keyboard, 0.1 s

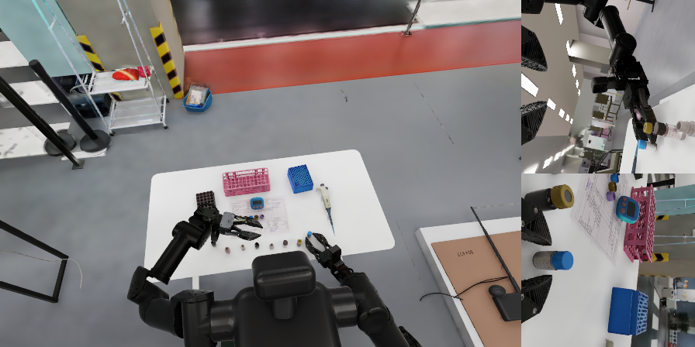R 202 1350 499, -47 31 83, 87 0 49, 35. L -34 1133 446, 97 12 -19, 16 23 96, 35. Camera 1366, -2 84 54, 100 3 0

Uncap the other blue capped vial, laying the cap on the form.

R> a1 f1 w2 x2 L> x1
